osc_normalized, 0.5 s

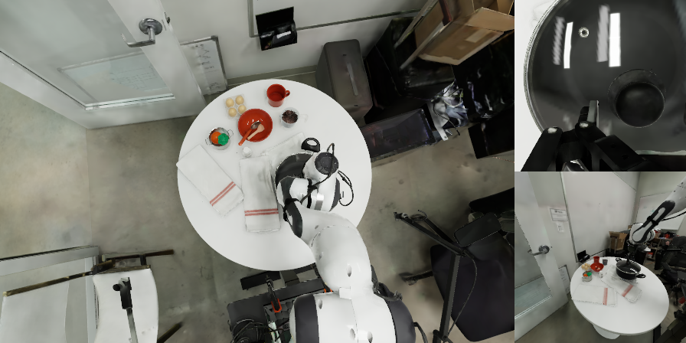R 575 -160 171, 0 0 -100, 15 99 0, 75. Camera 470 65 1287, 17 -4 -99, -27 -96 -1

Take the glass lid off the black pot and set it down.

[0.003, 0.011, -0.089, 0.000, 0.000, 0.000, -0.71]
